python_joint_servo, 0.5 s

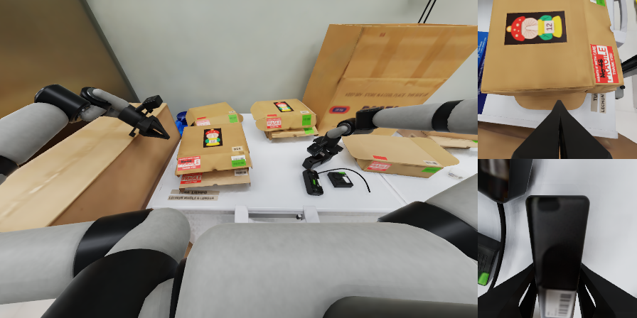R joints 42 141 44 -102 29 -17 -60, 505 -319 31, -3 4 -100, 88 47 -1, 42. L joints 34 100 63 -107 52 11 -89, 461 326 195, 7 -63 -77, -100 -10 -1, 0. Torso joints 638. Base. Camera 63 60 488, 70 0 -72, 0 -100 0
right.servo_j([0.728, 2.464, 0.775, -1.786, 0.514, -0.292, -1.041])
right.gripper.move(0.042)
left.servo_j([0.600, 1.745, 1.093, -1.876, 0.899, 0.195, -1.561])
left.gripper.move(0.000)
torso.move(0.638)
base.move(0.000, 0.000, 0.000)

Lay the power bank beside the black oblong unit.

right.servo_j([0.559, 2.382, 0.749, -1.908, 0.505, -0.355, -1.142])
right.gripper.move(0.036)
